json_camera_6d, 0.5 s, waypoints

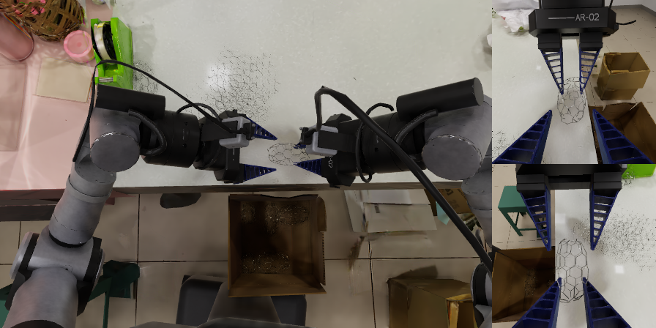R 98 -17 702, -70 9 71, 4 -99 16, 30. L 47 -19 692, 90 11 42, -4 99 -16, 57. Camera 804, 1 -16 -99
{"right": {"position": [0.098, -0.017, 0.702], "rotation": [-0.713, -0.145, -0.686, 0.042, -0.985, 0.165], "gripper": 0.030}, "left": {"position": [0.047, -0.019, 0.692], "rotation": [0.431, -0.128, -0.893, -0.042, 0.986, -0.162], "gripper": 0.057}}

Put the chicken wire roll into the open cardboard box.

{"right": {"position": [0.098, -0.017, 0.702], "rotation": [-0.713, -0.145, -0.686, 0.042, -0.986, 0.164], "gripper": 0.024}, "left": {"position": [0.052, -0.020, 0.694], "rotation": [0.428, -0.129, -0.894, -0.037, 0.986, -0.160], "gripper": 0.040}}
